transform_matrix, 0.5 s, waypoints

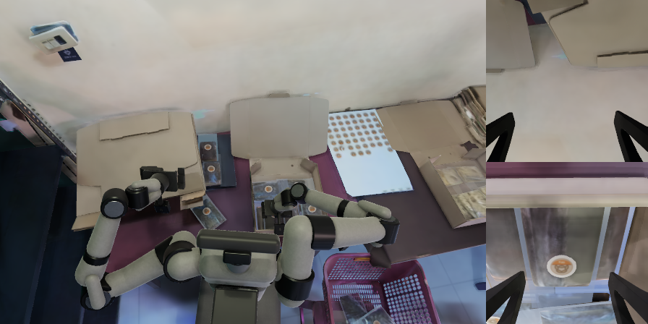R 280 -128 85, 6 3 -100, -10 99 2, 74. L 281 252 415, 79 -3 -61, 0 100 -4, 89. Camera -181 -17 1263, 51 3 -86, 7 -100 1
right matrix: -0.993 -0.104 0.063 0.280 -0.102 0.994 0.032 -0.128 -0.066 0.025 -0.998 0.085; gripper: 0.074
left matrix: -0.609 0.003 0.793 0.281 -0.030 0.999 -0.027 0.252 -0.792 -0.040 -0.609 0.415; gripper: 0.089

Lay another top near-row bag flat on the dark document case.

right matrix: -0.993 -0.100 0.060 0.272 -0.100 0.995 0.014 -0.132 -0.061 0.008 -0.998 0.078
left gripper: 0.090
